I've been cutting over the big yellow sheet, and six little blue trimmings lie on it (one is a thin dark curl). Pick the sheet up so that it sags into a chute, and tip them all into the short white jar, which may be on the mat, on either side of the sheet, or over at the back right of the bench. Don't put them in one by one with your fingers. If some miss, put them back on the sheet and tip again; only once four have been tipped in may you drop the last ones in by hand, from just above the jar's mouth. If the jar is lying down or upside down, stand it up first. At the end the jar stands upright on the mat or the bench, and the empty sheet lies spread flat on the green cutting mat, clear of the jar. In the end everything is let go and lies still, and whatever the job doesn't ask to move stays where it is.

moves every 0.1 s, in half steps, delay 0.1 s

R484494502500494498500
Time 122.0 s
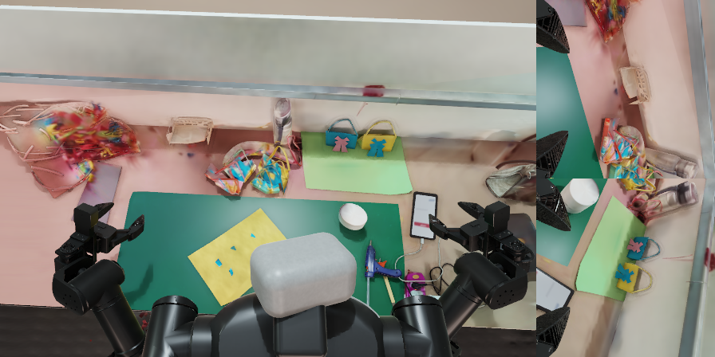C567 R619775350469560574593502537093e584765249 L396773350528559576593502464092e425762240

R468488506498486498500
R435484510496472497500e546486482
R411484511495464493500e560480478
R398514507493460491500
R394538505493458493500
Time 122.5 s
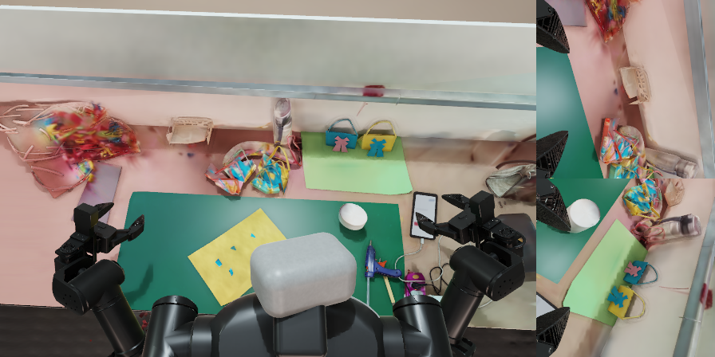C567 R602773352456564563581499559093e591762246 L396773350528559576593502464092e425762240

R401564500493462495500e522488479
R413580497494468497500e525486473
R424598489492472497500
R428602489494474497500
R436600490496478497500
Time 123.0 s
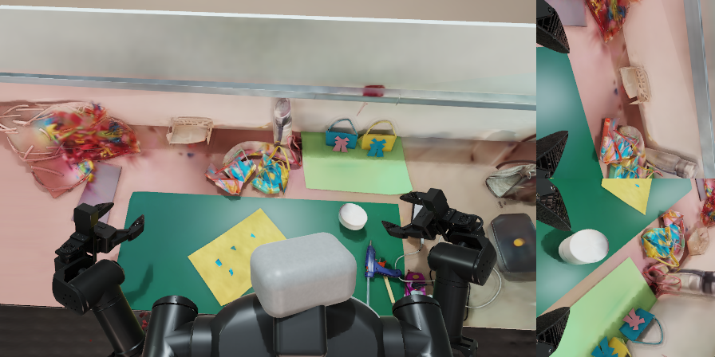C567 R579795352442569544559498581093e595761243 L396773350528559576593502464092e425762240

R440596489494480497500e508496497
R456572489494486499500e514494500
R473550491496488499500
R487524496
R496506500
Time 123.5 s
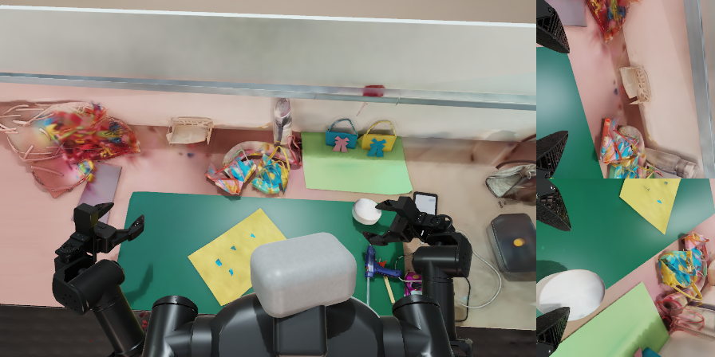C567 R571809350439571535551500586093e595760243 L396773350528559576593502464092e425762240

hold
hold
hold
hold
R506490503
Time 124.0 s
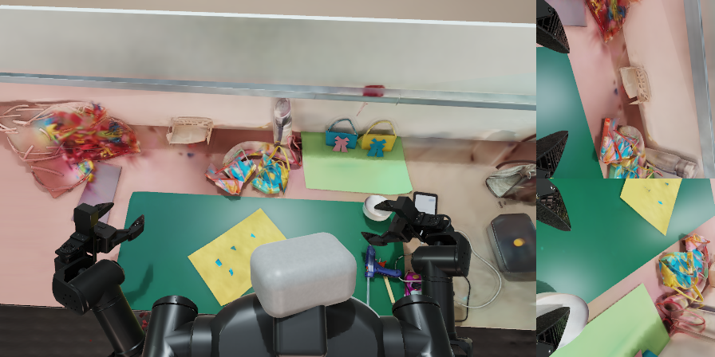C567 R571808350439571535551500586093e597760244 L396773350528559576593502464092e425762240

R513482504
R532470512502494500500
R549466518502490502500
R570480526502490500500
R576498529502490500500
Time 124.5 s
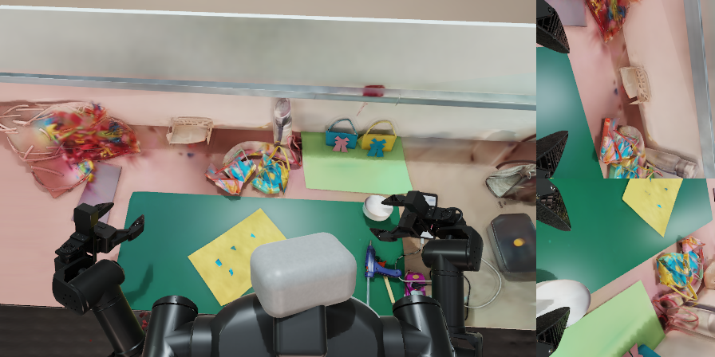C567 R580803353437570532545500589093e602758249 L396773350528559576593502464092e425762240

R574518527500490500500
R566530526500490500500e542474549
R544530517498494500500e533478536
R530526510
R511514505
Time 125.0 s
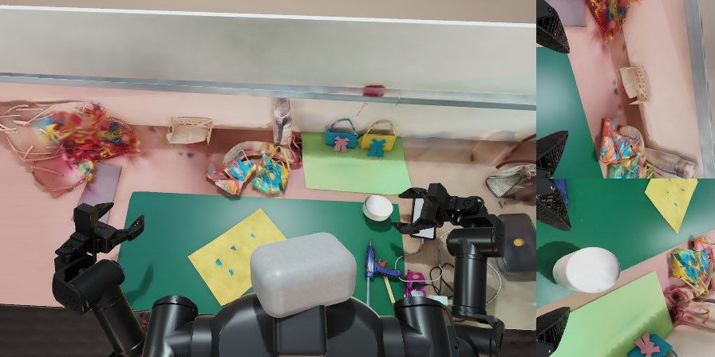C567 R593809358435571528539500592093e610753258 L396773350528559576593502464092e425762240

R502504502
hold
hold
R489512505502498500500
R477524509502496500500
R461542513498496500500
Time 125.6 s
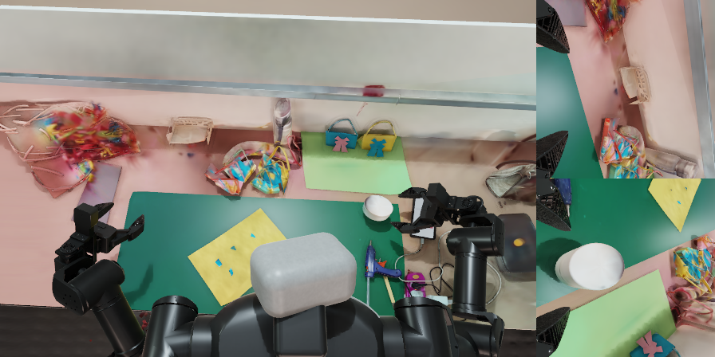C567 R592812359435571527537499593093e609753261 L396773350528559576593502464092e425762240

R452550518498496500500
R454542516
R465534510
R479522507
R484514504
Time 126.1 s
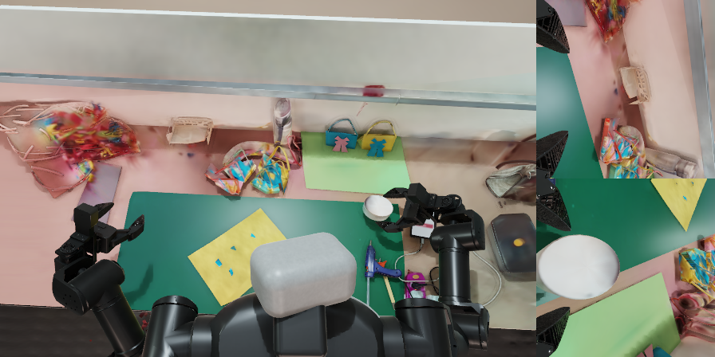C567 R583821363434571526536500593093e605755265 L396773350528559576593502464092e425762240

R492506503
R496502502
hold
hold
hold
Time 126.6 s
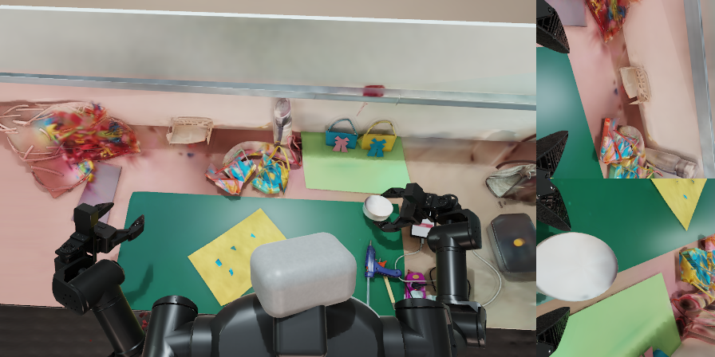C567 R582822363434571526536500593093e604756265 L396773350528559576593502464092e425762240

hold
R500502498500500500460
R500500500500500500460
R500500500500500500460
R500500500500500500460
R500502498500500500463
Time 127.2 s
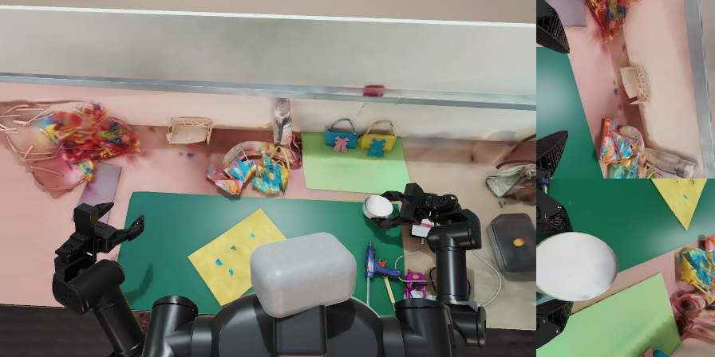C567 R582822363434571526536499593068e604756265 L396773350528559576593502464092e425762240

R500502498500500500463
R500500500500500500463
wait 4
R500486500
R500470500
R498448498504490487490
R498436498509482473490
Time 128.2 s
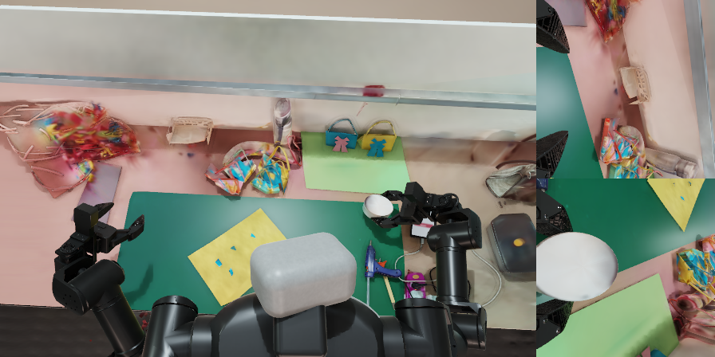C567 R582815363438575524532497595068e606755263 L396773350528559576593502464092e425762240

R483442492514470454490
R472454483517462439490
R453470476516460438490
R442484471516460438490
R431500464516458438490
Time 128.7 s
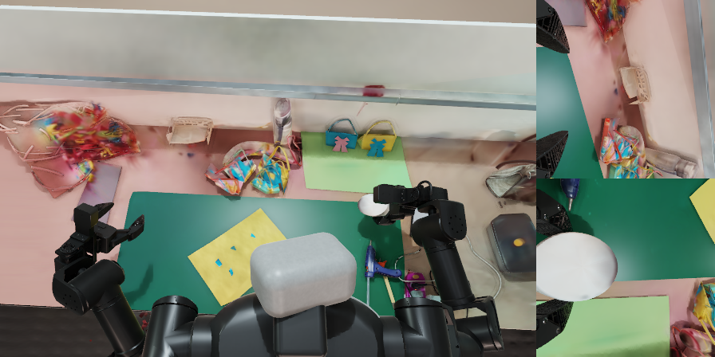C567 R576808359474594522499476597068e610752262 L396773350528559576593502464092e425762240

R425506463516456438490
R425506463514458438490
R425506463515458440490
R428510469515458440490e460520533
R436516470512460438490e451524530
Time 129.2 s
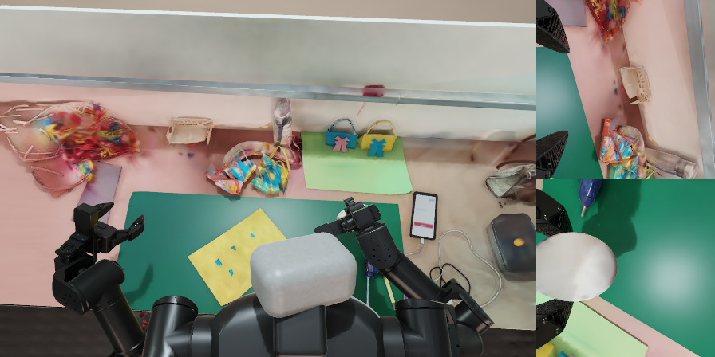C567 R561809351521591536451478584068e605755266 L396773350528559576593502464092e425762240

R451528478512460438490
R462538483513462440490
R480540488509474457490
R489538491505482473490e470518482
R498532500502492486490e477514475
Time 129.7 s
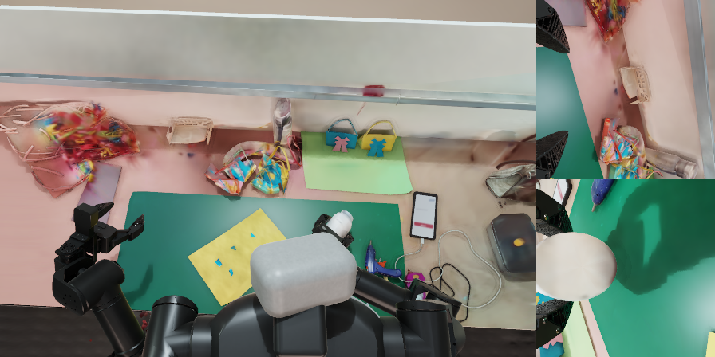C567 R553816349545570555424498565068e596760268 L396773350528559576593502464092e425762240

R499534494
R502522500
R504516500
R502508500e494504485
Re494504487
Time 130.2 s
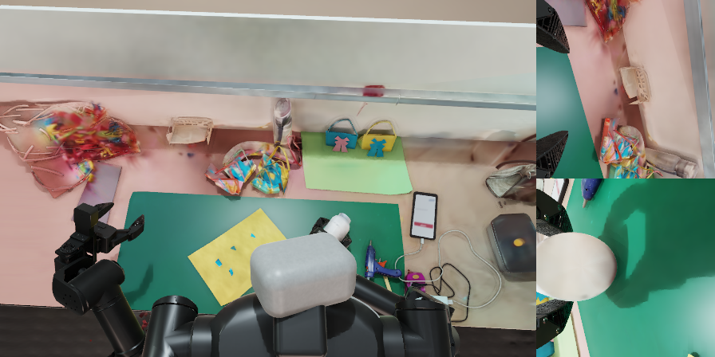C567 R553821348546570554424500565068e592762265 L396773350528559576593502464092e425762240

hold
hold
hold
R500502500491500507514
R498502498484500516513
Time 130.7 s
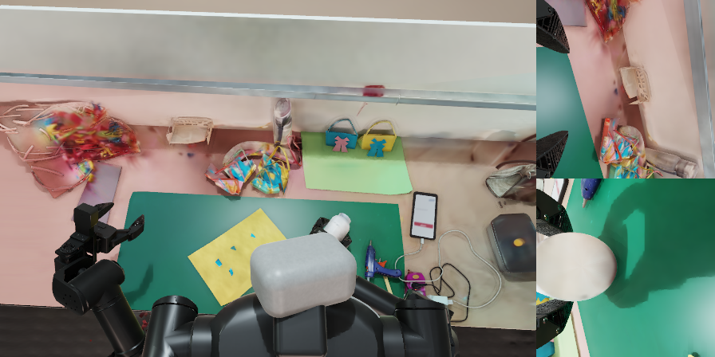C567 R553822347545573552424500565068e593761265 L396773350528559576593502464092e425762240

R500498500469500528511
R500494502457500540505
R503486512446502551500e538472544
R503488510436502556500e533468558
R506484513433506561500
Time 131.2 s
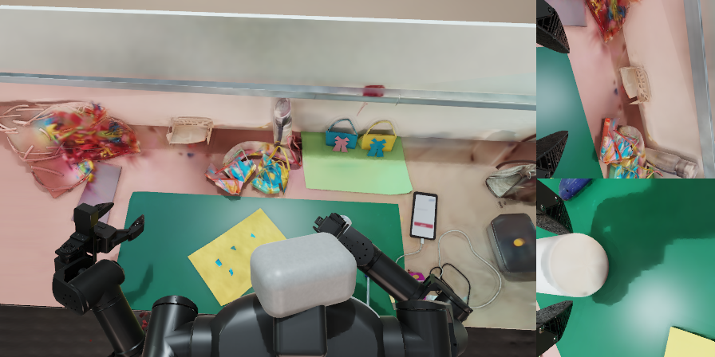C567 R550824344510599512422501563080e599756274 L396773350528559576593502464092e425762240

R508484513429506561500
R510486515436506554500e502452600
R508488517447506547500e484452601
R512496513463502529500
R507500507476502517500
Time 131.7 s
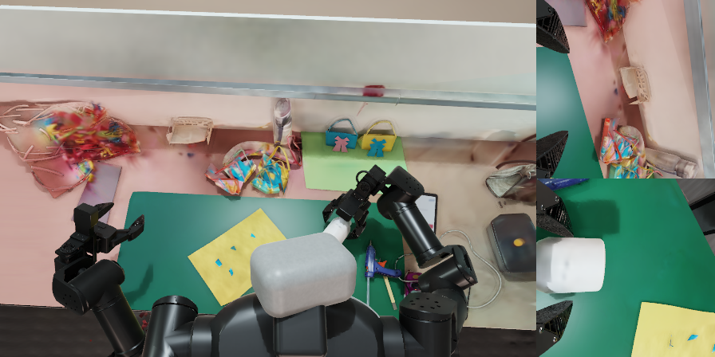C567 R550822344465585460424499565080e600747293 L396773350528559576593502464092e425762240

R499500504489502509500
R502500504e502488514
Re507490507
R504500501
hold
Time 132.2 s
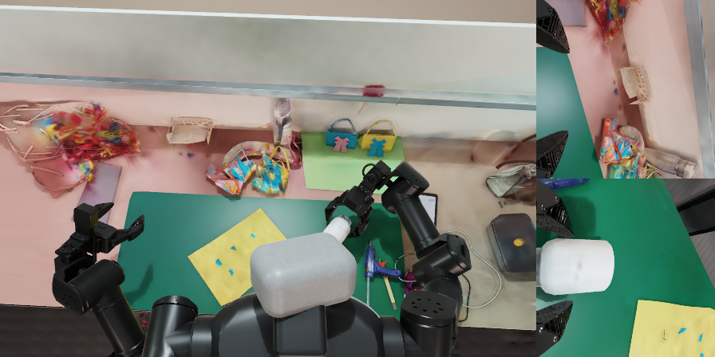C567 R550822344463582457424499565080e597745298 L396773350528559576593502464092e425762240

hold
hold
hold
R500500500500500498460
R500500500500500498460
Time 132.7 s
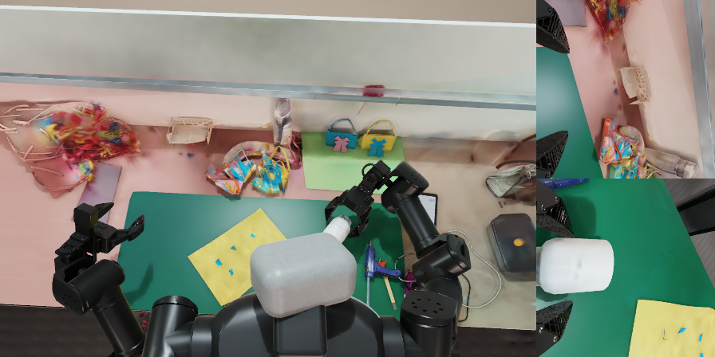C567 R550822344463582457424500566074e597745298 L396773350528559576593502464092e425762240

R500500500500498500460
R502500500500500500463
R502500498500500500463
R500500498500500500463
hold
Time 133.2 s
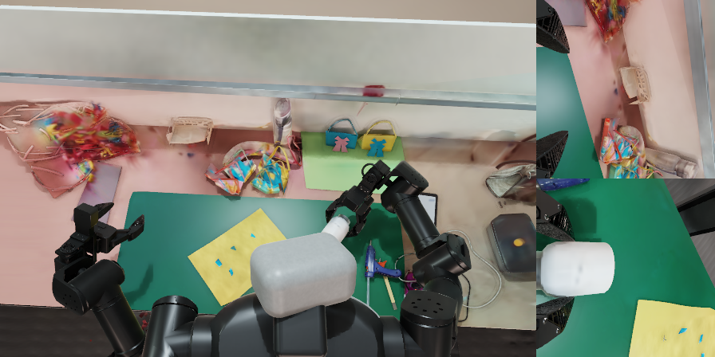C567 R550822344463583457424499565068e599745297 L396773350528559576593502464092e425762240

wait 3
R500488500506498497490
R500476502512496497490
R502466504535486490490
R502462504554478483490e588472447
R498462500564472480490e588466443
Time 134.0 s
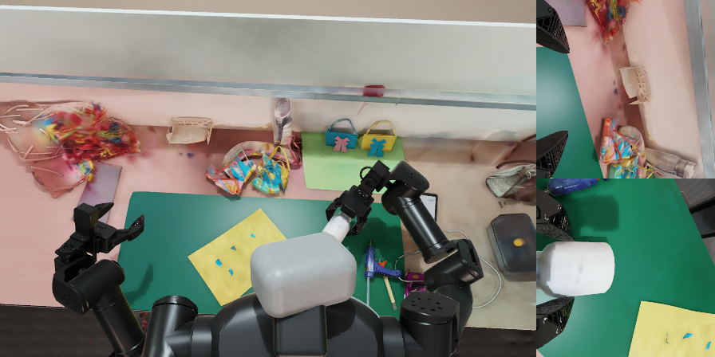C567 R551815347475595481418490556068e608743289 L396773350528559576593502464092e425762240

R501472494566470476490
R495482491566470480490
R495488493564472480490
R497496490564472478490
R493502489564472478490
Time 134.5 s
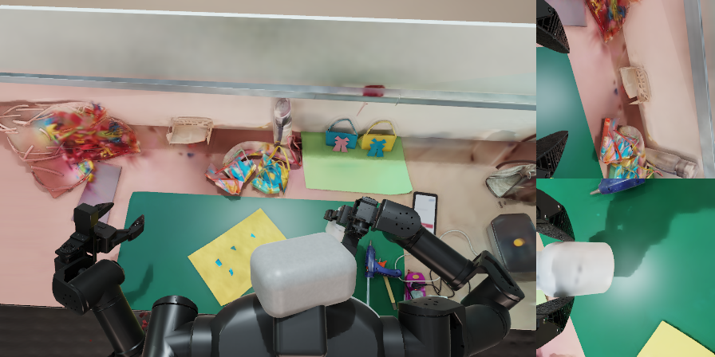C567 R552811349493594533405484527068e621739274 L396773350528559576593502464092e425762240

R492512485562472480490
R492520485562472480490
R496534480558474479490
R495546478558474479490
R497552478536482483490
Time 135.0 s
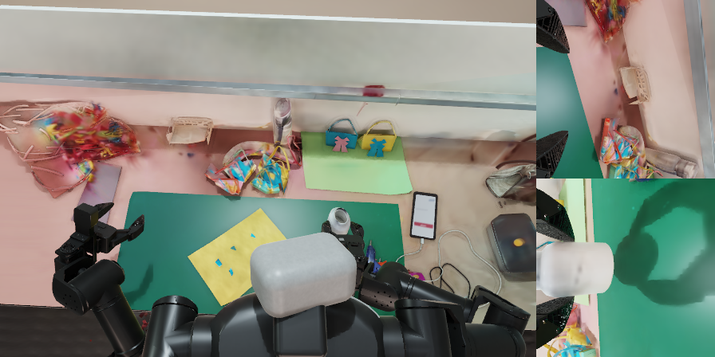C567 R551812350495558581400496497068e623740259 L396773350528559576593502464092e425762240

R499554478517490490490
R500528498510496497490e483518480
R501524494e488512485
R502508500
R502504500
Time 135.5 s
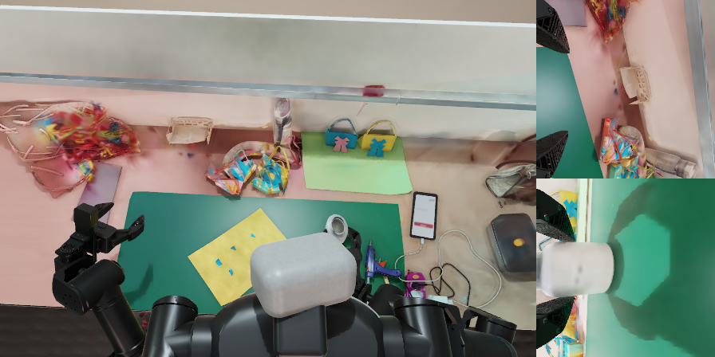C567 R550820348493552585400500492068e620745254 L396773350528559576593502464092e425762240

R502504500
R502504500
R502504500
R502504498
R502504498
hold
R502504498500500500526 L509502491498506512460
R502504498500500500526 L518506482493510523460
R502490484500500500523 L538512465487524544460
R499470474500500500512 L555516453483534561473
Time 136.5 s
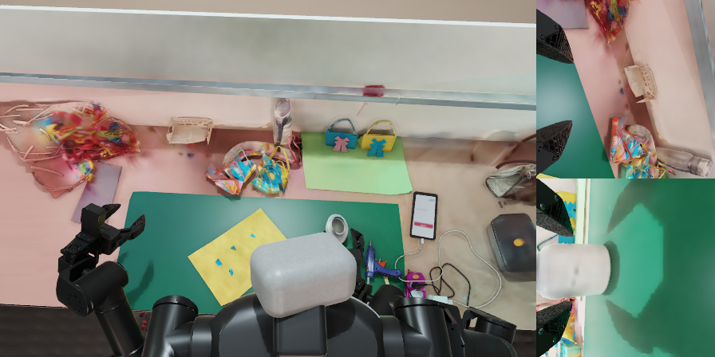C567 R551820347494552585400501492090e621743253 L399774346522567571589516457056e422758233

R500440450 L568524443480544567487e446434408
R500416434 L573528441480552567494e433420416
R481414444494492499500 L573538437478558565500
R461418463488488498500 L575544436478560563500
R426430503481478496500 L574554434477562559500
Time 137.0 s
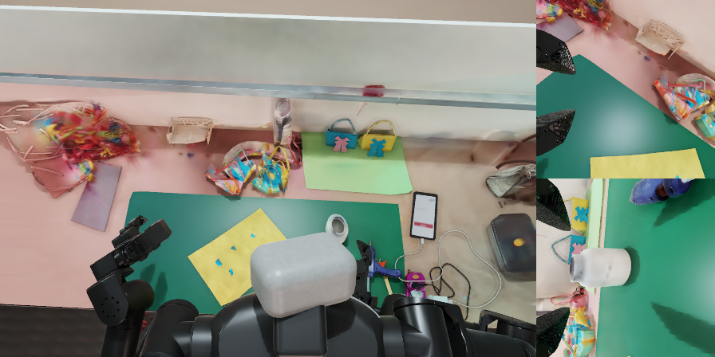C567 R546803333490560579401503485093e624738257 L415782331499586551532549419044e407741218

R397452531475470493500 L576562434475564556500
R382468557475468491500 L574572434474568552500e444450521
R377486564473466491500 L578578434474570550500e458472533
R383512567475466491500 L570588431472568548500
R390534568475468491500 L572592433471570544500
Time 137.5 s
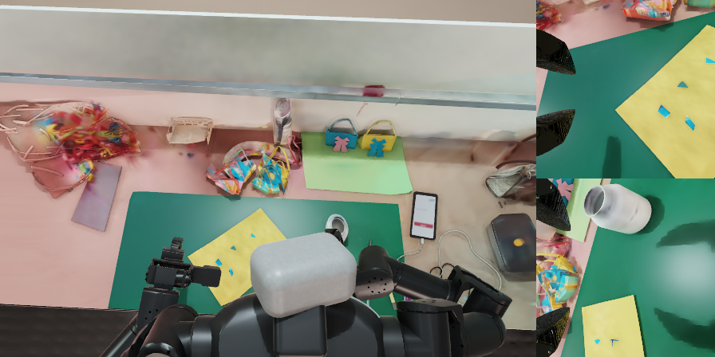C567 R520803340477580555410504457093e612745276 L430798317483590539465532412044e395731221

R400554555474472489500e385524609 L565590440475568539500
R409560548477474491500e387508595 L561588442476564537500
R435548532481482494500 L545566458481546527500
R459530525489490495500 L533546472488530516500
R481516512496496497500 L515520490495514509500
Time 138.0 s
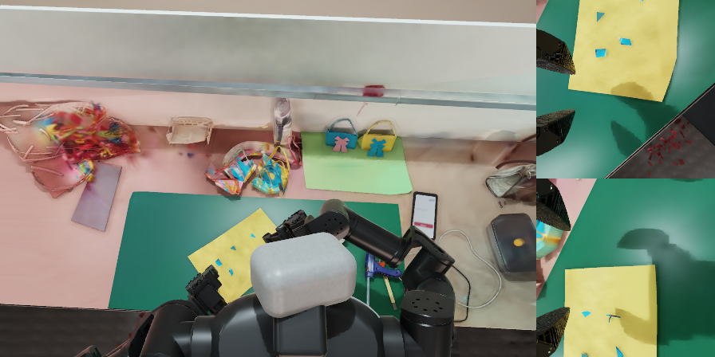C567 R500817349474591533421499439093e590749297 L443815306474590534423502437044e395736230

R493504507 L505508493
R500500504
R500498502
R500498502
hold
R500514502500500500460 L502518500
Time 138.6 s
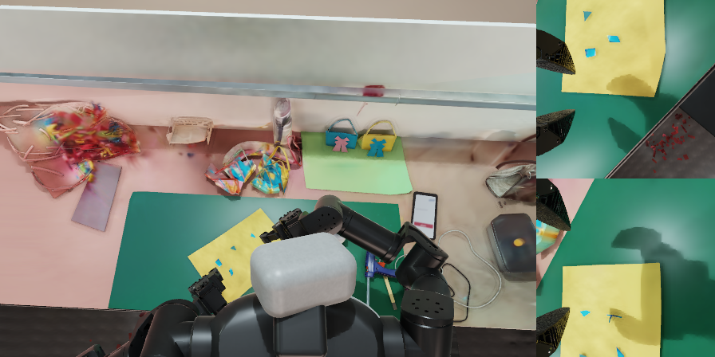C567 R500817349474591533421500439093e587749299 L443816305474591533422500438044e396738230

R502528502502500500460 L504532498
R502544500500500500460 L503550496500502500500
R503556496500500500469 L503560496
R504548498500500500484 L501550496
R501536494498500500492 L502536498
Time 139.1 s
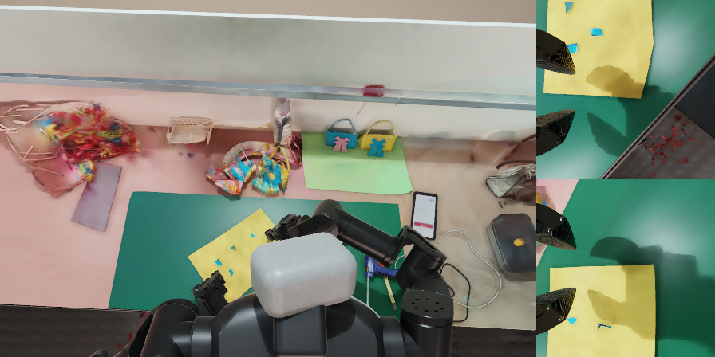C567 R500827349474590534421500438043e587750298 L444828304474591533421500439044e399741229

R502522500 L500522500
R500516498 L500516500
R498508498 L502508500
R500506496 L500508498
R501506494 L500508498
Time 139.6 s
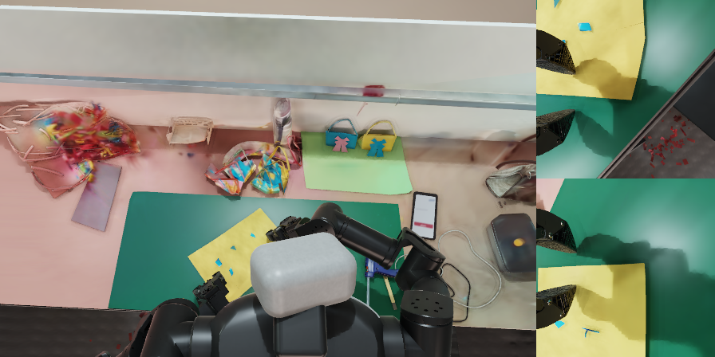C567 R500830350474590534421500439041e587751297 L444830305474590534421500438044e401742229

R501506494 L500506496
R499506494 L500506496
R501506494 L500506496
R501506494 L500506496
R501506494 L500506496
R501506494 L500506496
R501504494500500500460 L500500496500500498460
R501502494498500500460 L500494496500500498460
R506504499500500498469 L495498493498500500465
R506506499500500498488 L497500494498500500484
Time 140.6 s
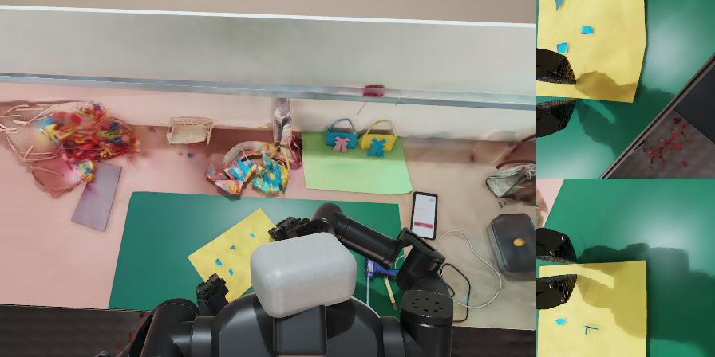C567 R499829350473590534421500439009e587751297 L444830305474590534421501438008e400742229

R503506496498500498492 L500500498500500500492
R503506496498500498492 L500500498500500500492
R503506496500500500492 L500500498500500500492
R503506496
R503506496
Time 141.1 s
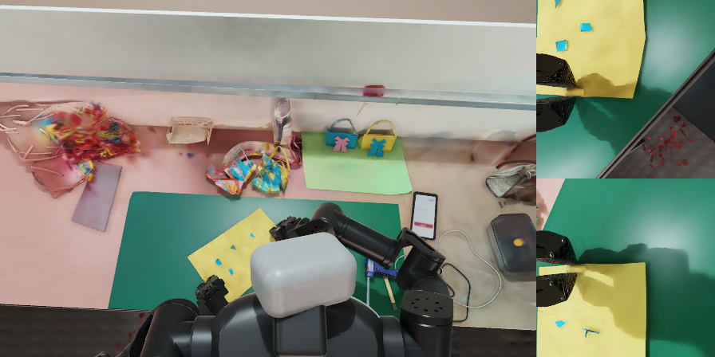C567 R499829350473590534421500439009e587751297 L444830305474590534421501438008e400742229

R503506496
R503506496
R503504496
R503504496
R503506496
R504500498 L500494500
R502494498 L500488500
R502478498495500505492 L502474502503500494492
R498462500491500509492 L503464506507500491492
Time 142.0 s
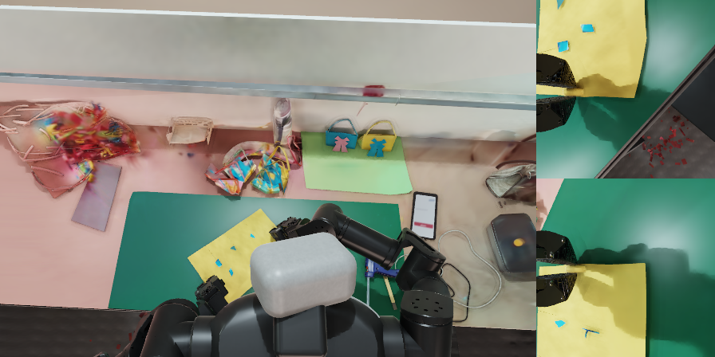C567 R500829348473591532421498439009e588750297 L445828304476591534421502438008e398739228

R492446503490500515492 L503450510512500486492
R488438501488500520493 L507442511516500482492
R488430498485502522493 L512432515518500480492
R483424494483502524493 L519428520519500477492
R491420495481506529493 L543422537521504473492
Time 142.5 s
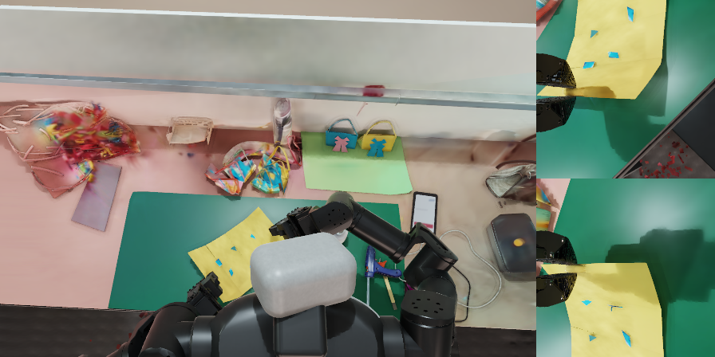C567 R497813346457588519423475441009e594747298 L448813307492588547424525440008e391729228

R503416496482508530493 L561420551523508471492
R527416503480514531493 L585416570524514467492
R539414505480518533493 L600416578524516467492
R569416524480524535493 L607412585524520465492
R589416533480526537493 L611414583524522463492
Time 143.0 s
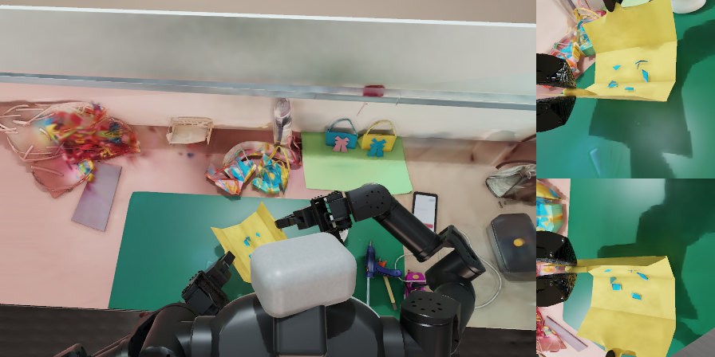C567 R504792344434574508430442459009e608741292 L471793323524575561430557457008e388728233

R615422550484530534493 L605418586524526463492
R626428555486532534493 L605424584520526463492
R634436556488534534493 L604432588516526466492
R634442554490532533493 L612434589514528466492
R629452552500530530493e539474441 L610444589518528470492
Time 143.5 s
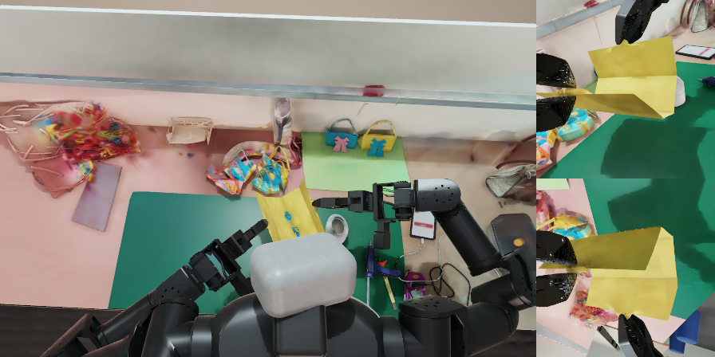C567 R537773356415549521448416486009e626731276 L502774345563549560448584486009e396742250

R625460551505530528493e529482442 L609452585521526473492
R614474544513528525492 L602472576522526479492
R608486541519526522492 L598480573526524481492
R589494531522520515492 L582494560525520489492
R578500527523518507492 L573500549523518493492
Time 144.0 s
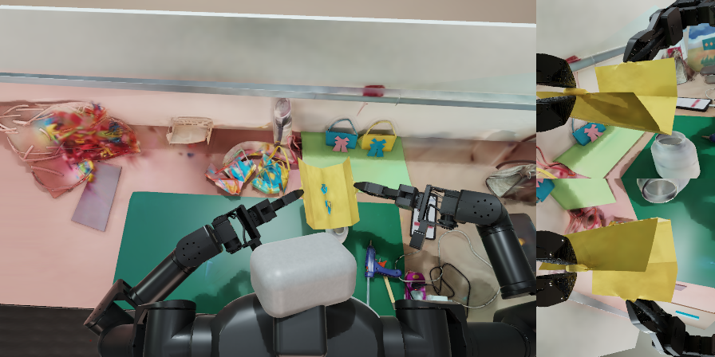C567 R562768365414528542462409483009e632727265 L524769361580527553461591512009e408753267

R553498518519512504492 L551498534518514496492
R534498512512508501492 L533500524512508499492
R515496508506504499492 L518498512506504501492
R504496503 L508496503
R500496502 L502494502
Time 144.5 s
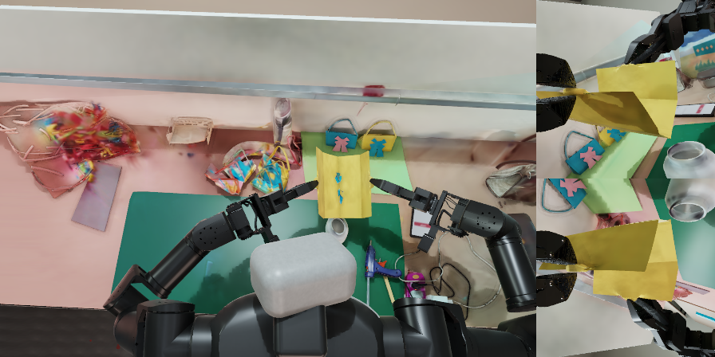C567 R569768368416523550462410478009e632727260 L531769366584522549463590523009e415755275

R500494502 L502496502
R500494502 L502496502
R500496502 L502496502
L502496500
L502498500
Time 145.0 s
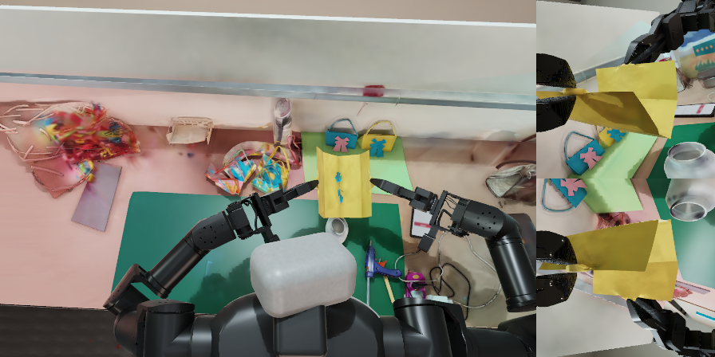C567 R569768368416523550462410477009e632727259 L531769366584521549463590524009e414755275

hold
R497500494506500501492 L499500494506500499492
R497500488510500501492 L496502486510500499492
R491510479510500501492 L494510481510500501492
R491514479512500501493 L491516479512500501492
R493514479510500501492 L493514479512500501492
R496510480510500501492 L495514478510500501492
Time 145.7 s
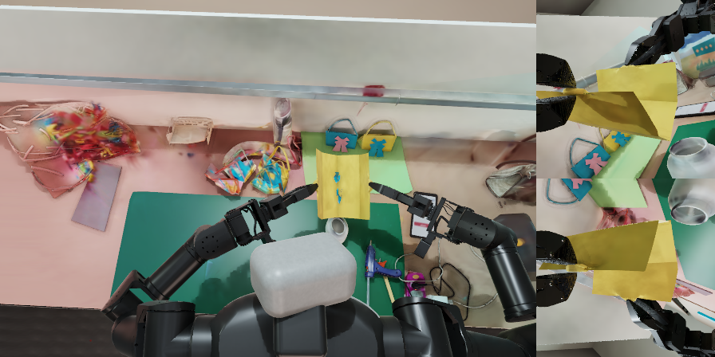C567 R568769364417517552462413468009e632729254 L530770363584516551464587533009e413756271

R496504484508500501492 L498506484508500499492
R497502488504500500492 L499504488504500500492
R499500492504500500493 L499500492504500501492
R499500492 L499500492504500501492
R499500492504500501492 L499500492504500500492
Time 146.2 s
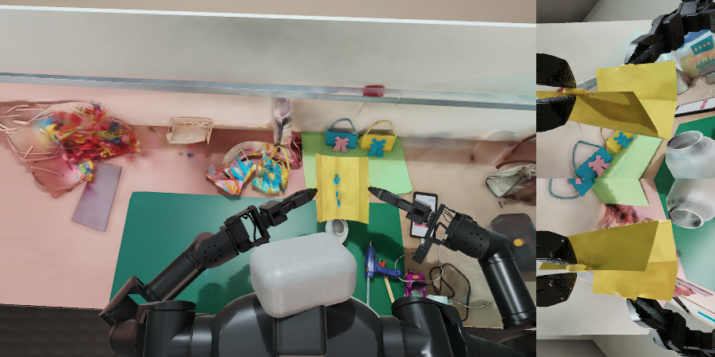C567 R568769362417514553462415463009e631730250 L530770361584513552464585538009e413756268

R499500494 L499500492504500500492
R499500492504500500493 L499500492504500501492
R499498492 L499500492504500501492
R499500492504500500492 L499500492504500500492
R499500494 L497500492504500500492
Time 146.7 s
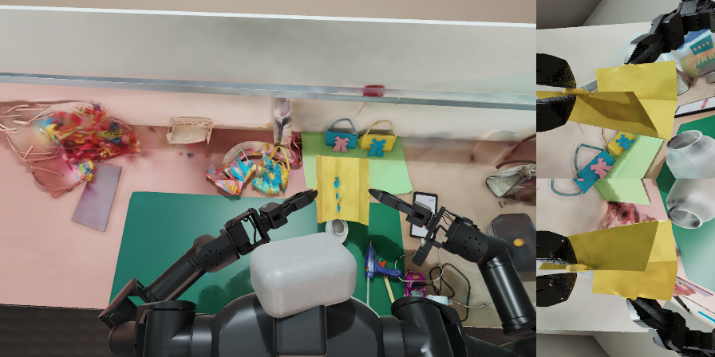C567 R568769360417512554462417459009e631730248 L530770359584511553464584541009e412756267

R497500492504500501493 L497500492504500500492
R499500492 L499500492504500500492
R499502492502500500493 L499502492504500501492
R499500494504500500493 L499500492504500501492
R497500492 L499500492504500500492
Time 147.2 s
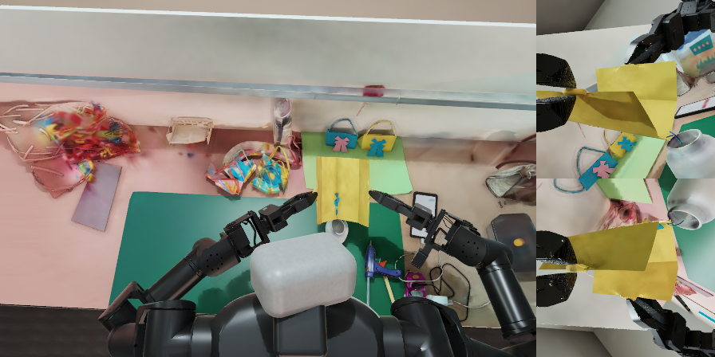C567 R568768359417510554462419456009e630730246 L530770358584509553463582544009e412756265

R499502492504500501492 L499500492504500500492
R499500494 L497500492504500500492
R499500494504500500493 L499500492506500501492
R499500492 L499502492
R499502492504500501493 L499500492504500500492
